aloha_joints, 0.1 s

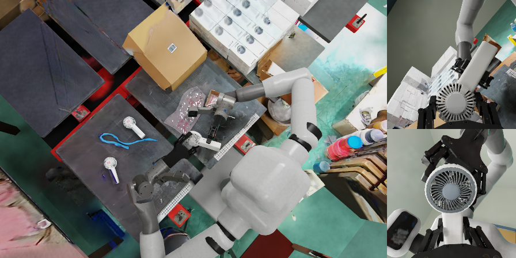R joints 52 53 -81 -106 131 55 52, 248 6 342, -29 85 44, -19 40 -90, 28. L joints -24 62 27 -117 -41 -26 -54, 299 36 346, -9 -100 -2, -69 8 -72, 60. Camera 177 160 1357, 15 -15 -98, -74 -68 0
[-0.414, 1.086, 0.471, -2.051, -0.709, -0.460, -0.948, 0.83, 0.901, 0.931, -1.413, -1.842, 2.293, 0.959, 0.900, 0.39]

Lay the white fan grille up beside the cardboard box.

[-0.414, 1.086, 0.471, -2.051, -0.709, -0.460, -0.949, 0.64, 0.897, 0.926, -1.411, -1.838, 2.281, 0.956, 0.913, 0.21]
